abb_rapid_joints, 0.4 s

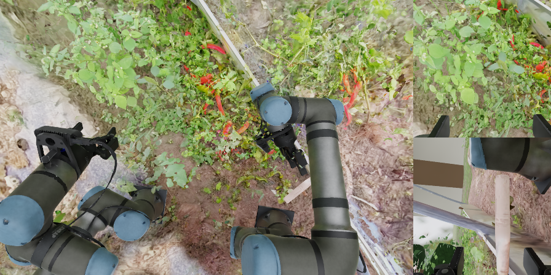R joints 96 -66 95 -41 -122 -102, 314 -267 252, -78 -59 -20, 10 19 -98, 66. L joints 72 -127 111 -101 -80 -17, 372 357 451, 49 1 -87, 2 -100 0, 87. Camera 461 53 1092, -11 2 -99, 16 -99 -3
T_ROB_R: MoveAbsJ [95.5,-66.3,95.1,-41.4,-122.3,-102.1], vmax, fine, tool0;
T_ROB_R: g_MoveTo 66.1;
T_ROB_L: MoveAbsJ [71.9,-126.7,111.5,-101.5,-80.3,-17.3], vmax, fine, tool0;
T_ROB_L: g_MoveTo 87.3;

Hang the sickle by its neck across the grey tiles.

T_ROB_R: MoveAbsJ [96.1,-65.7,93.6,-40.3,-121.8,-101.9], vmax, fine, tool0;
T_ROB_R: g_MoveTo 65.8;
